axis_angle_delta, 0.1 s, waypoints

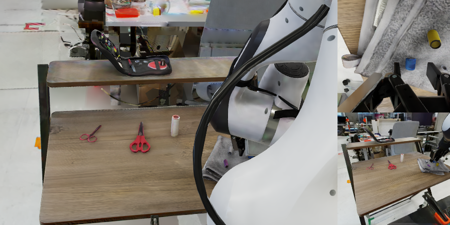R 582 -120 42, 39 -1 -92, 4 100 0, 44. Camera -254 204 704, 83 -10 -54, -9 -99 5

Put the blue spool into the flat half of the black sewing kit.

position: 0.3 -0.1 -0.4; rotation: -0.38 -0.92 0.12 0.4; gripper: 4.4
